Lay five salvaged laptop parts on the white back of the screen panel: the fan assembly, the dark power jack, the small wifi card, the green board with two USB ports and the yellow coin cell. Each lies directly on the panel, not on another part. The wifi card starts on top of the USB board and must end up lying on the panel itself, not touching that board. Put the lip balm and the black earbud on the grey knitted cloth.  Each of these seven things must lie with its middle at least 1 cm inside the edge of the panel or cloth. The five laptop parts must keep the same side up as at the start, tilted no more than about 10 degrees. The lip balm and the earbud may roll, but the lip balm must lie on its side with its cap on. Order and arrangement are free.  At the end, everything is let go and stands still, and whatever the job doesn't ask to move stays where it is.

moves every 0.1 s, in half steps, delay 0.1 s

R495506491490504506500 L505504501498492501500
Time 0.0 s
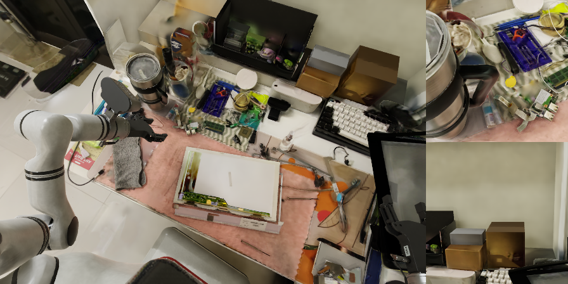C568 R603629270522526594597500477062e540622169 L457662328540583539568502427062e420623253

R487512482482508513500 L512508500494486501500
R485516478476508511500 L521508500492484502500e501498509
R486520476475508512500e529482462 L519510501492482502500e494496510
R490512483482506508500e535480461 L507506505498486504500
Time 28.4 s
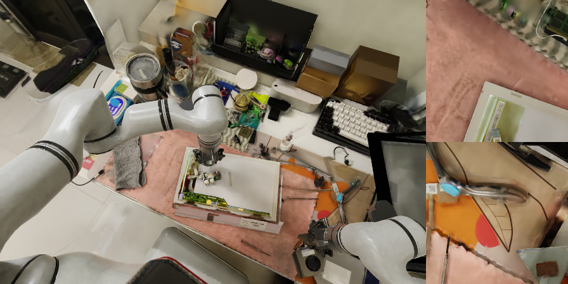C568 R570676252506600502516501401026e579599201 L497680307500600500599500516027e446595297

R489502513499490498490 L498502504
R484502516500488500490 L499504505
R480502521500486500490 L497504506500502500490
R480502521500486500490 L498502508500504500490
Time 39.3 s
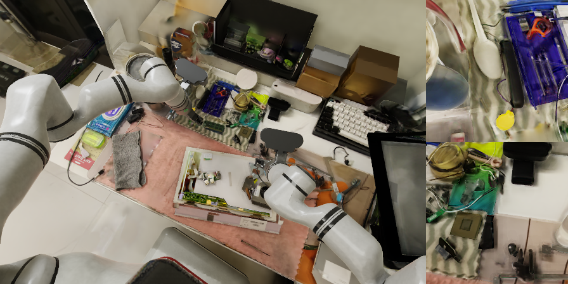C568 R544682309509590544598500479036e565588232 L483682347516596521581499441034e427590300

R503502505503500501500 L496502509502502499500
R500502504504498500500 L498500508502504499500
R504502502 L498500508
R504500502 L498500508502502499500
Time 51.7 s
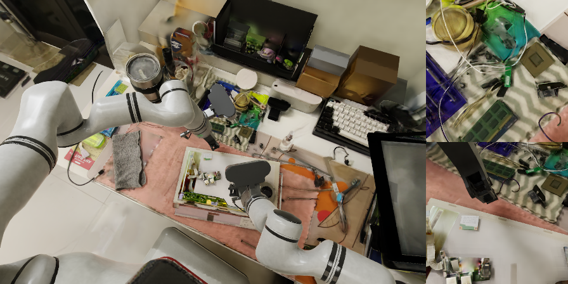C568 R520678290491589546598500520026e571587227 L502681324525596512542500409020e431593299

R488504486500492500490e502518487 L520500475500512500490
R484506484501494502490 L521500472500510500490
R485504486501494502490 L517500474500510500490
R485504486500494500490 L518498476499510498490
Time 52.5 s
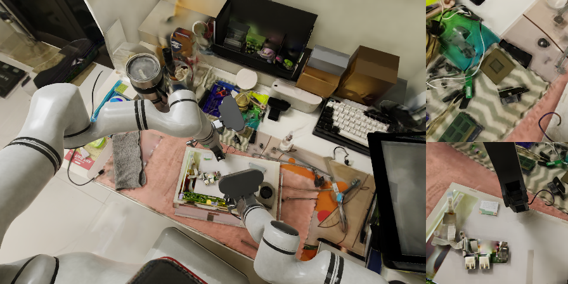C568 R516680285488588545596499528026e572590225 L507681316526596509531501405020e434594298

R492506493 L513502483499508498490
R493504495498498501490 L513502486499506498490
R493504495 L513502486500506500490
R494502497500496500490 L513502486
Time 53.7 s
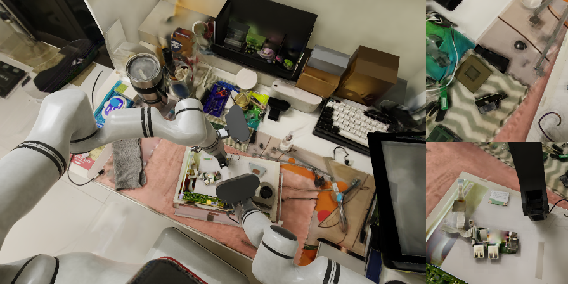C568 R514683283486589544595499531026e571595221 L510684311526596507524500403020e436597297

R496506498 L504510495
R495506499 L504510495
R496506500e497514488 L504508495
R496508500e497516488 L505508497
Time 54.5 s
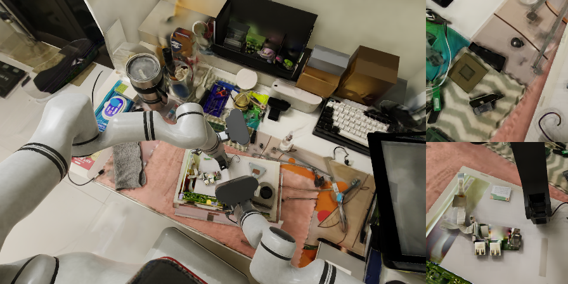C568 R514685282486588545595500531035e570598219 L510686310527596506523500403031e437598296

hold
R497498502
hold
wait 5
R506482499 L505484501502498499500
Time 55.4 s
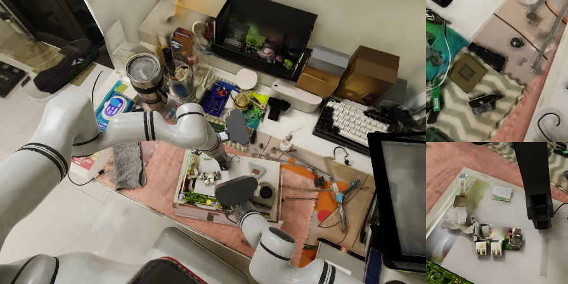C568 R514685282486588545595499532035e571597219 L510686310527596506523500403033e437598296

R512466497 L508468502502496496500
R524470498 L510472510502494496500
R529480495 L506486515503490498500
R528484493 L510488510503490498500
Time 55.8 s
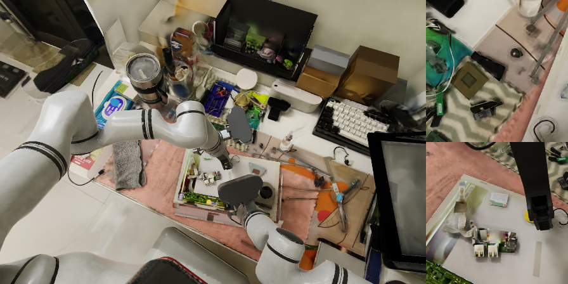C568 R517679282485588545595500532035e574594219 L512682311528595509528500404033e437597297

R528484493 L515488505502492496500
R528486493 L515488505502492496500
R519492496 L507494505502496496500
R519492496 L507494505502496496500
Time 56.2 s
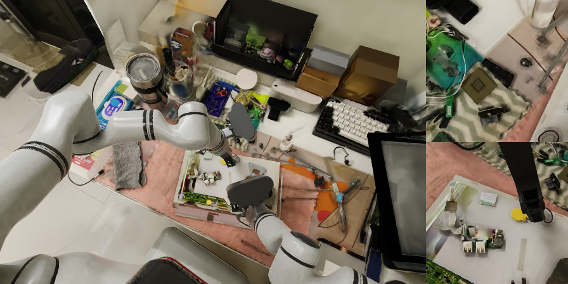C568 R521676281486588545595499532035e578591217 L515680312530595512533501406033e438597297

R521488492 L508492507502492496500
R528486493e521490476 L511492507502490496500
R528486493e520490475 L512492505502492496500
R529488490 L512490505502492496500
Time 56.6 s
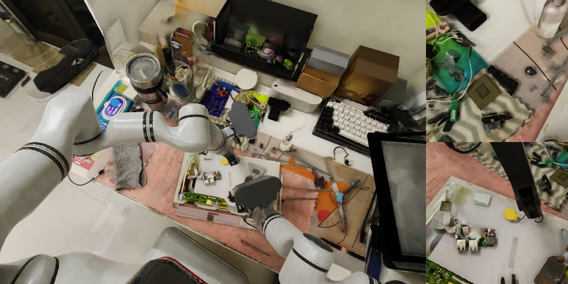C568 R525673280485588545595500532035e580588214 L517678313532594515539502408033e438597296

R524490493 L509492504501494497500
R524496493 L507496505502496499500
R527498491 L507498505502494499500
R532500491 L509498504501494497500
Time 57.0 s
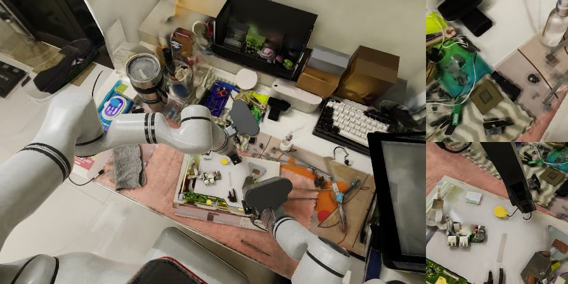C568 R530672278485588545595500532035e584586211 L519677314533593517543502410033e439598296

R532500491 L510500506502494496500
R533500490 L510500506503494498500
R525500490 L505500501
R525500490 L506502503501496497496
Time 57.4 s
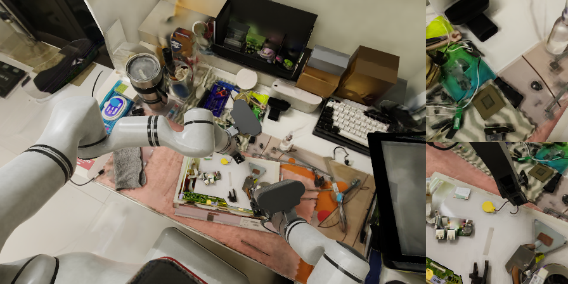C568 R535672277486588545595499531035e587583207 L521677314534592520546502411033e440599295

R526500489 L508506507502492496500
R532502488 L510508506502492496500
R532502488 L509508504501494497500
R533502490 L510508506501492497500
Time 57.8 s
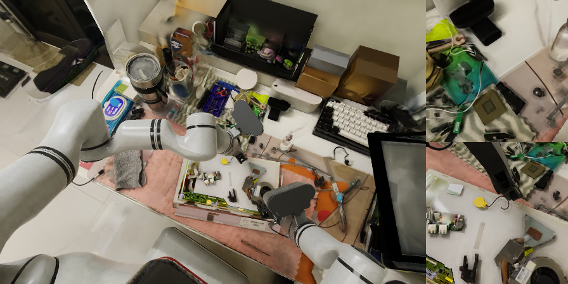C568 R540671275485588545595500532035e589581204 L523678316535591522551502414030e442600294

R530502492e508496477 L507506505501494497500
R527502491e507498475 L514508504502492496500
R529502490 L517510509504488495500
R532502491 L516512504502490496500
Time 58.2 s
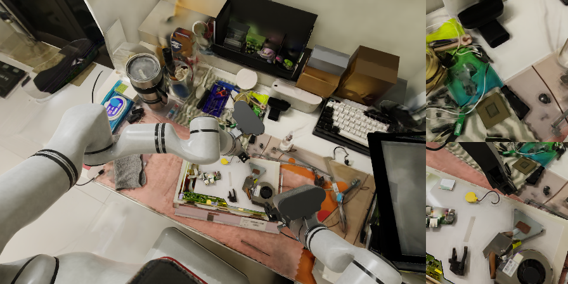C568 R545671274485588545595500532035e590579200 L525680317535590526557502418030e444601292

R530502492 L516510504502492496500
R526502489 L516508504502492496500
R525502490 L516508504502492496500
R523502491 L514508504502494496500
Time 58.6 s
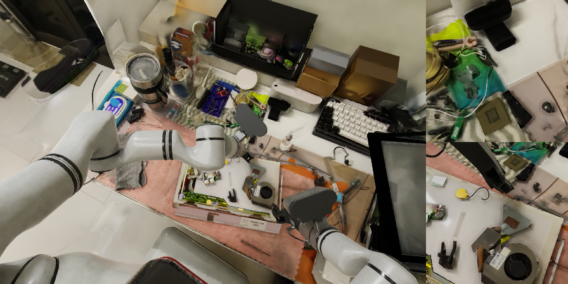C568 R550671273485588545595500532035e592576197 L528682318535589530563501422030e446603290

R515504494 L508504502
R513504495 L505504501501496497500
R515502494 L505504504501494497500
R517502493 L506504503
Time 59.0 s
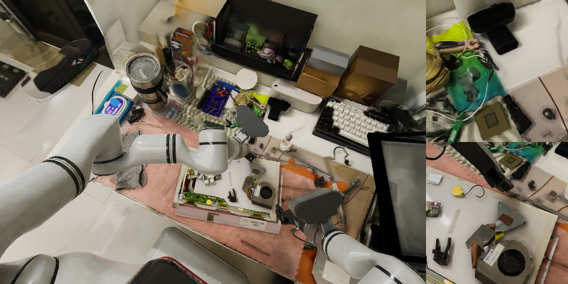C568 R552671272485588545595500532035e592575196 L530683319536588532565501424030e448604289

R517502493 L506504503502496499500
R515502494 L508502502
R515502494 L507502500501498497500e505494504
R512504493 L505502504501496497500e504492507
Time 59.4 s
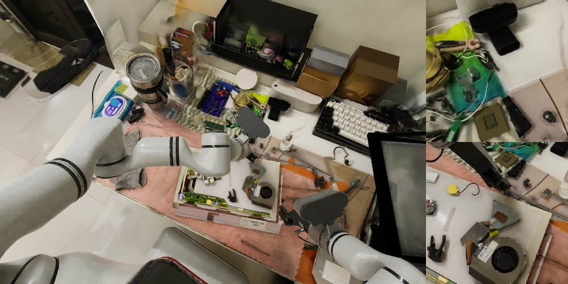C568 R554671272485588545595500532035e593573195 L531684319536587533567500425030e449604288

R512504493 L505502509
R513502495 L504502507502496499500
R513502495 L504502502
R513502495 L505502501502498499500
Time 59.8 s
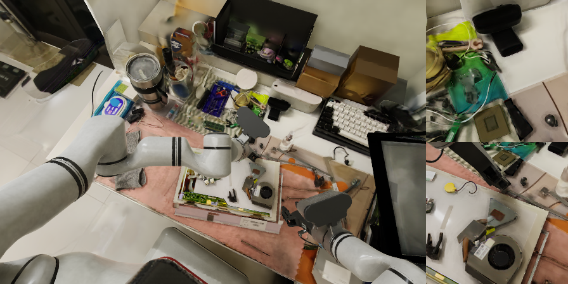C568 R556671271485588545595500532035e593572194 L532684320536587534569500427030e450604288

R510502494 L506502503503496498500
R513502495 L508502502e506490506
R513502495 L505504501501498497500e506488510
R513502495 L505498509
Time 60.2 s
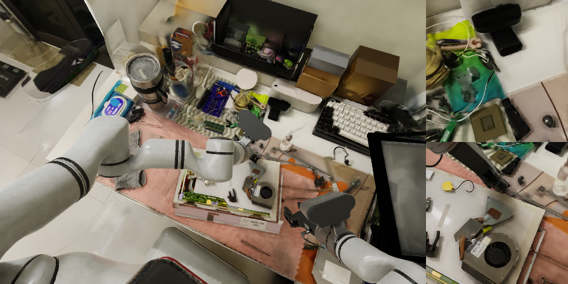C568 R557671271485588545595500532035e593571194 L533685320537586536570500429030e451603288

R509502495 L500500507
R507502496
R504504495
R504504495
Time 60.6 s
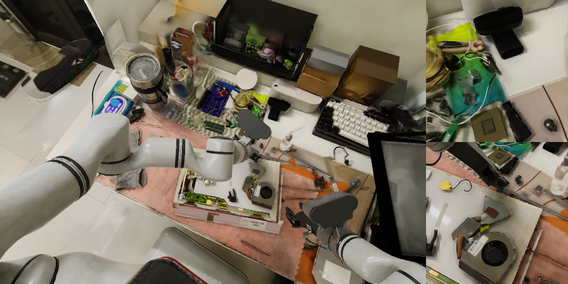C568 R558671271485588545595500532035e593571193 L533685320537586536570500429030e451603289

R504502495
R503502498
hold
hold
hold
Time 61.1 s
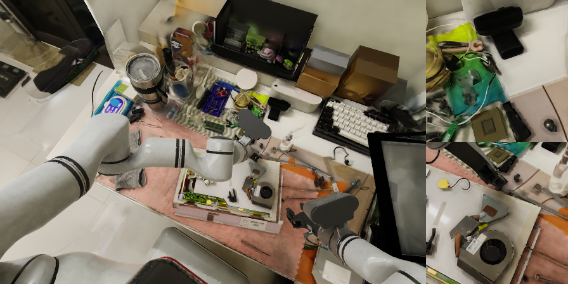C568 R559671270486588545595499532035e593571193 L533685320537586537570500429030e452602289

hold
L511500507
L521500513
L529496511
L532496507
L529498506
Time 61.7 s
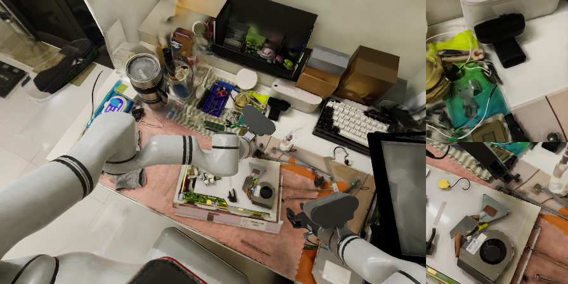C568 R559671270486588545595499532035e593571193 L537685324536585537571501429030e456601288

L528502505
L529508506
L524506505e534482494
L517512497e525488495
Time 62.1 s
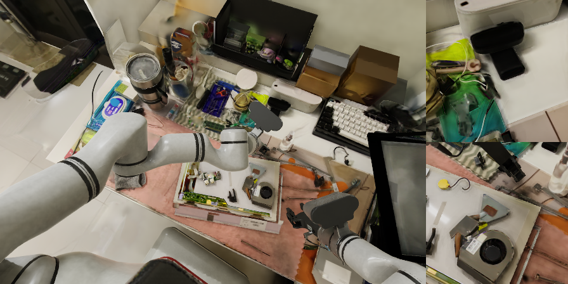C568 R559671270486588545595499532035e593571193 L542686326536586537571500429030e461599287

L509518499
L502516496500498500485
L506508490498500501485
L504502495500502500475
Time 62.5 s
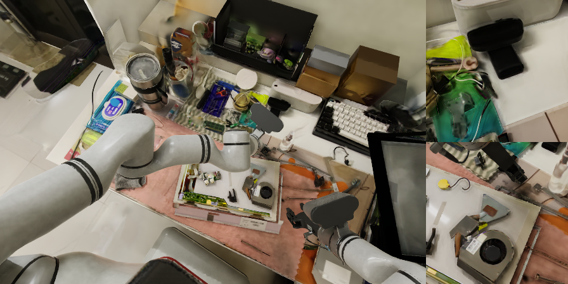C568 R559671270486588545595499531035e593571193 L542689327536586537571501430017e464598286

L502500496499500498482
L502502496500500500486
L497502499500498500486
L502500496500500500486
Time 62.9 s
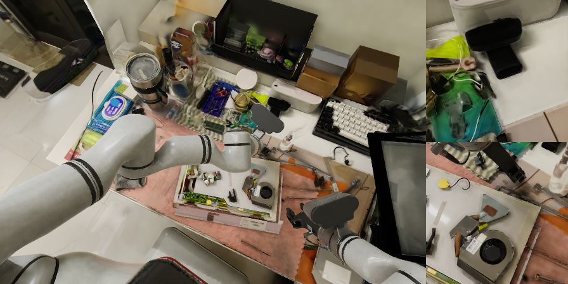C568 R559671270486588545595499531035e593571193 L543689327537585537571500430014e464598286

L499492498
L497482499
L484472500
L464472505e458486536
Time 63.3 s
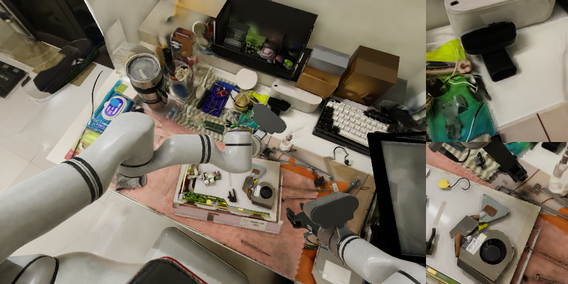C568 R559671270486588545595499532035e593571193 L543685325537585536570499429014e461597288

L450472510e449486539
L447466512
L463480512
L482496513
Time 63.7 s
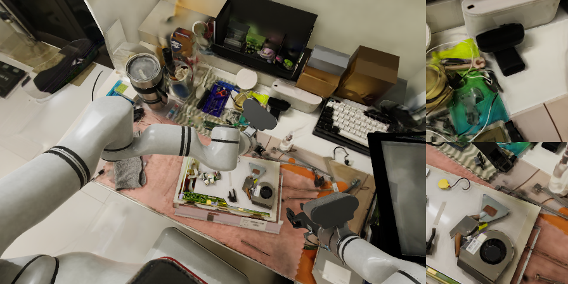C568 R559671270486588545595499532035e593571193 L534680325537585537571500429014e454596293

L495500503
hold
hold
hold
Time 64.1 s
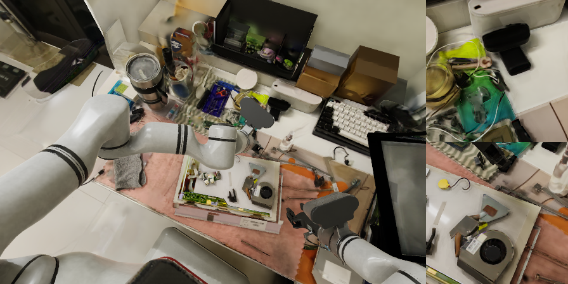C568 R559671270486588545595499532035e593571193 L534680326537585537571500429014e452596294

hold
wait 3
L489498497
L478496494
L470498496
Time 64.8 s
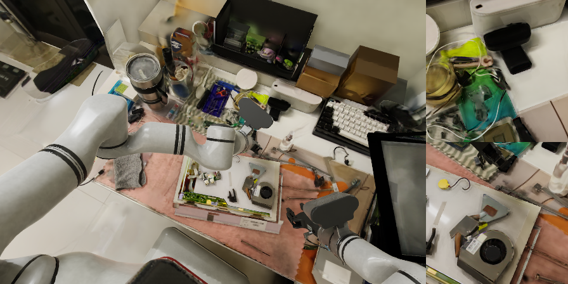C568 R559671270486588545595499532035e593571193 L532679325537585537571500429014e450596295

L469496499
L468496497
L479498500
L478498499
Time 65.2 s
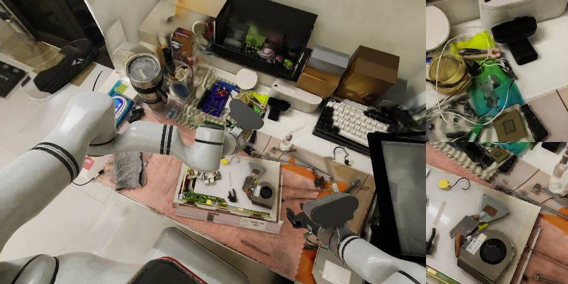C568 R559671270486588545595499532035e593571193 L526679324536585537571500430014e444596296

L476496495
L470498496
L468496497498500501490
L470496496
